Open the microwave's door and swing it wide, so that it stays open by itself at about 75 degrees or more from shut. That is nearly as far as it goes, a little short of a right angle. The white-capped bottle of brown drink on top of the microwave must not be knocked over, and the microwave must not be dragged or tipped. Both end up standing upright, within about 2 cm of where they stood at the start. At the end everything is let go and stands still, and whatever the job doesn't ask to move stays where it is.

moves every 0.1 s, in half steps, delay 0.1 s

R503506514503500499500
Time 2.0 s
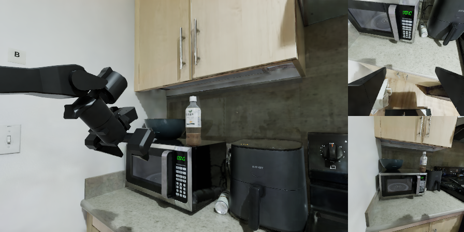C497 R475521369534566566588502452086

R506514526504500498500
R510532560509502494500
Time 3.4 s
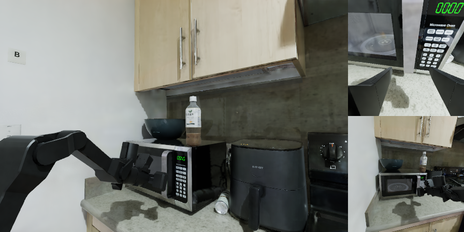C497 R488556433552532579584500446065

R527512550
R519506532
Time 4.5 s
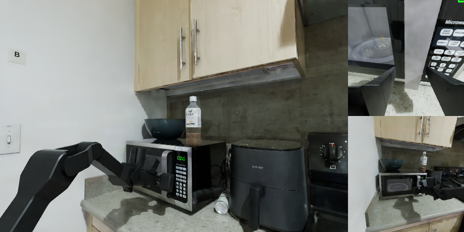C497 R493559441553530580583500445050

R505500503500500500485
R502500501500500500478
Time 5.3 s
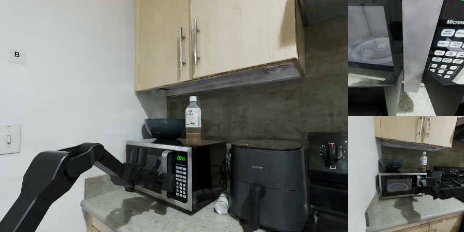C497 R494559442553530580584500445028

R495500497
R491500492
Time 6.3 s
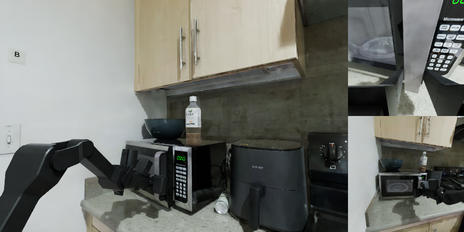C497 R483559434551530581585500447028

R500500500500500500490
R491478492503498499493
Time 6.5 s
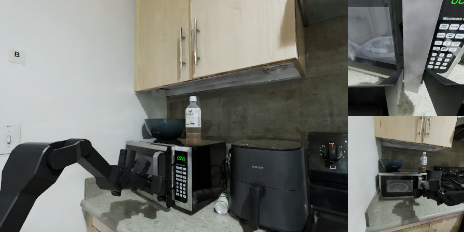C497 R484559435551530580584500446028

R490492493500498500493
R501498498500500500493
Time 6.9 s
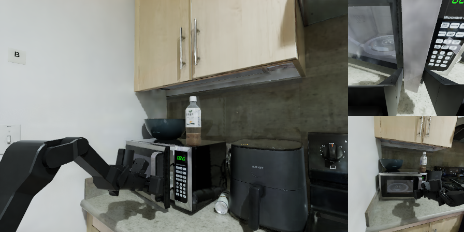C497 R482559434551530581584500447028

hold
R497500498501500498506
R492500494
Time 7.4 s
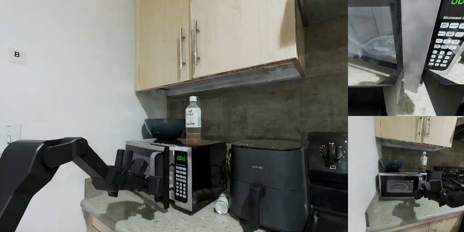C497 R481559433551529581585500447030

R464500478500496500500
R455500474
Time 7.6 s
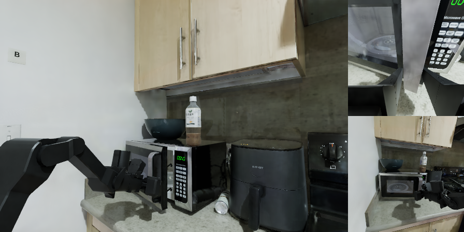C497 R478559431550529581585500448030

R451500476
R451498479500498500500
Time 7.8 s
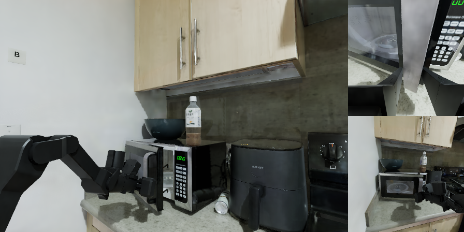C497 R473559428549530582586500449030

R453498480500496500500
R455496481
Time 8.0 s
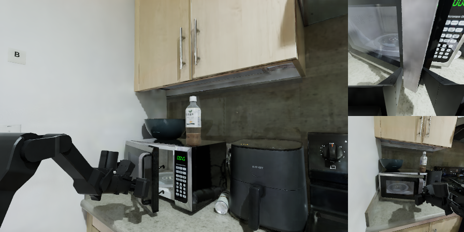C497 R468559426548530582586499450029

R467498487
R480496494503498499500
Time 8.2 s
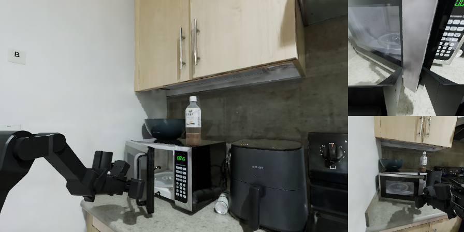C497 R464559424548530582587499450029

R489494495503498499514
R493496493500498500513
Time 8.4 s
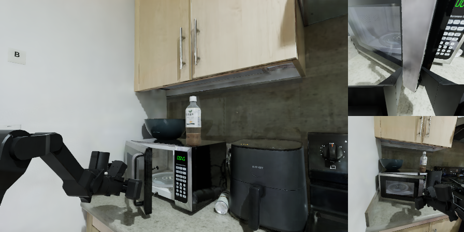C497 R463559424547529583587499451033

R495496497500498500508
hold
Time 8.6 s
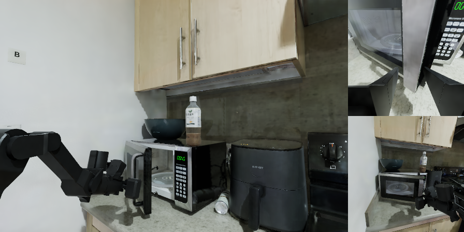C497 R463558423547529583587499451041

hold
hold
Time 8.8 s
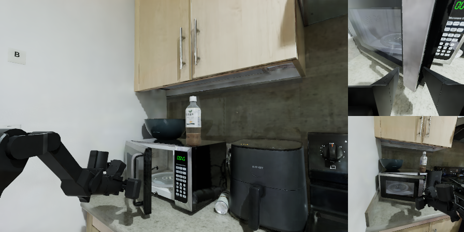C497 R463558423547529583587499451041

hold
R497496493
R499492487
R496494473502498501500
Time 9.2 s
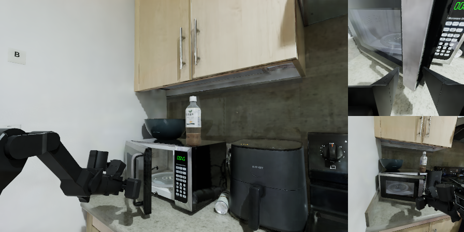C497 R463557422547529583587499451041

R493500461500492500500
R506500466500482500500
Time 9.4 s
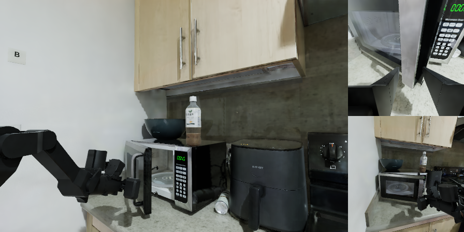C497 R462557419545529584588500453041

R521500476500476500500
R551498474500472500500
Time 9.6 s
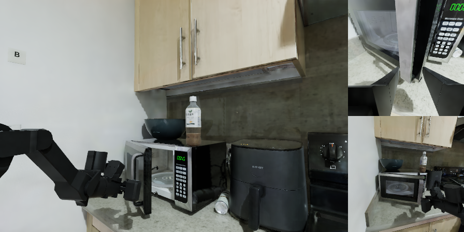C497 R464557416538529588592500461041

R576500467500470500500
R597502493500468500500
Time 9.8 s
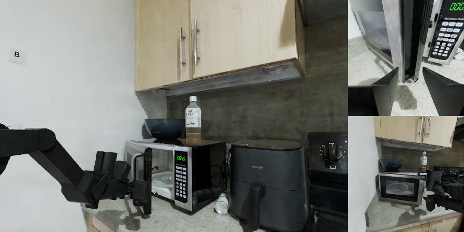C497 R471557413528530591595501470041

R601502523500468500500
R593498549500476500500
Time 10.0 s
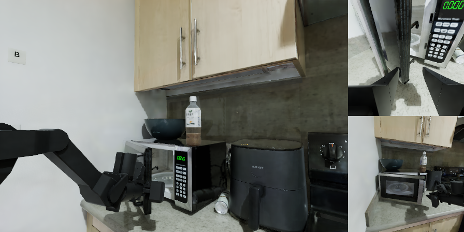C497 R482557415518529594598502481041

R583500559500484500500
R543502565500488500500
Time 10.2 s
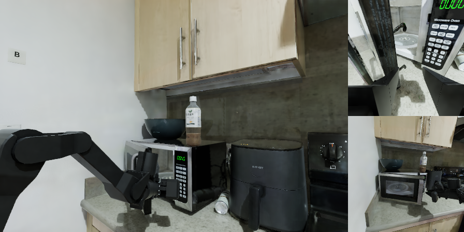C497 R490557421512529595599502486041

R511500566500490500500
R482500548500492500500
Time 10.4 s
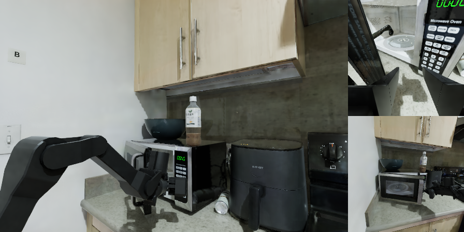C497 R491558428508529595600502491041

R475500529
R450502495500498500500
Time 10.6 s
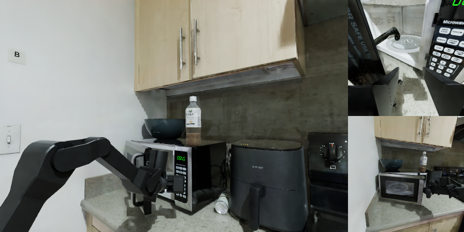C497 R489558430506529595600502493041

R428502470
R402504460
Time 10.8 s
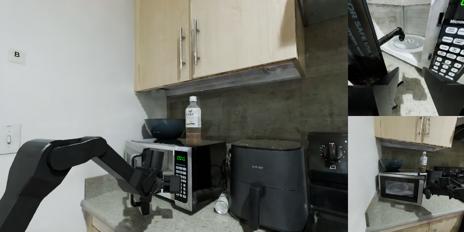C497 R482558428507530595600502492041

R390500459
R384498464500498500500
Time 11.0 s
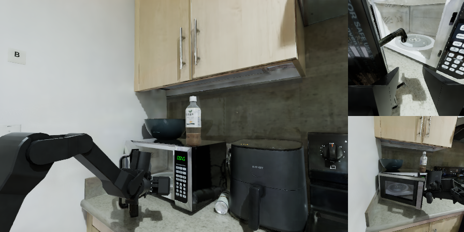C497 R471558423506530595600501493041

R382498470
R381500479
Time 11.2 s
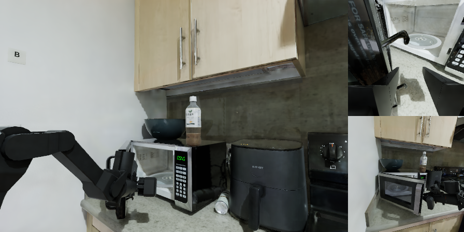C497 R459557421505530595600501495041

R379500485
R382498495
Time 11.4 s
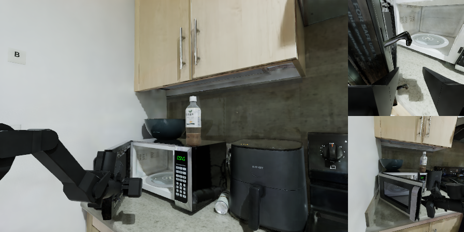C497 R447557419505530595600501494041

R385498502
R388500511
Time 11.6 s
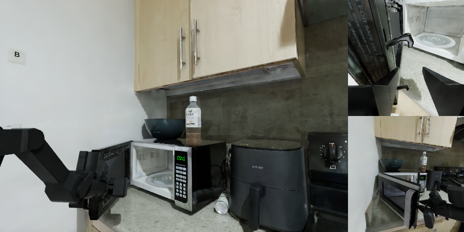C497 R435557419505530595600500495041

R388500518
R394500524
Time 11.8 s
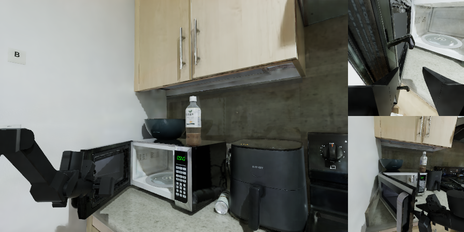C497 R423557421505529595600500495041

R400500529500498500500
R418500529
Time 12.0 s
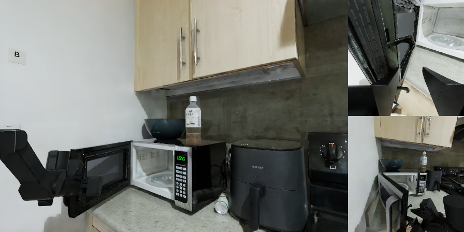C497 R413557424505529595600499495041

R429500529
R446500526
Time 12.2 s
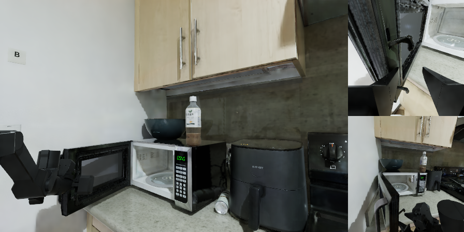C497 R406557426504529595600499496041

R457502521
R474502514
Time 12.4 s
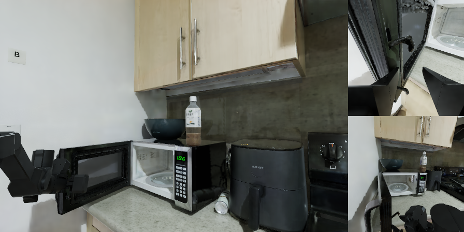C497 R401558429504529595600499496041

R483500510
R494500505
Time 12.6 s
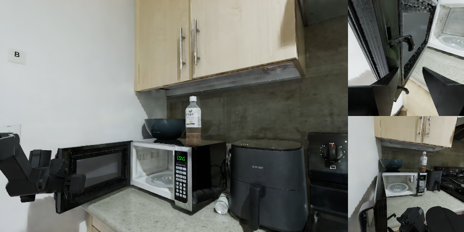C497 R399558430504529595600499496041

hold
hold
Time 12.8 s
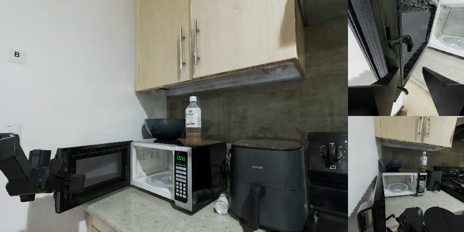C497 R399558430505529595600499496041

hold
R505498486500500500505
R508496474500500500505
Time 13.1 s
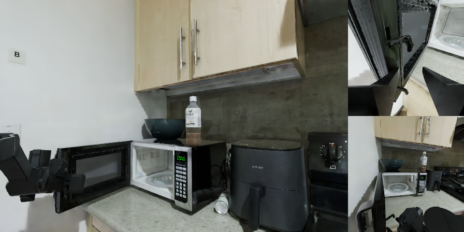C497 R399558429505530595600499496043

R516496455500500500526
R521494441502500501524
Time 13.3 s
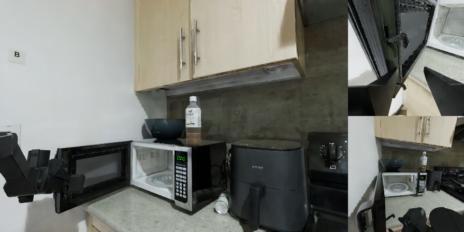C497 R401557425505530595600499496058

R521494441500500500527
R517494446500500500513
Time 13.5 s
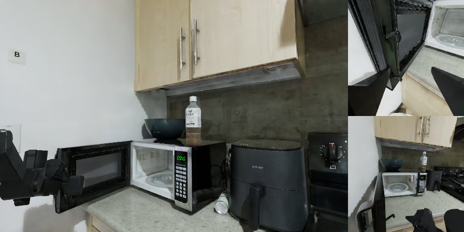C497 R403556419504529596600499496079

R513496463500500500507
R507498476
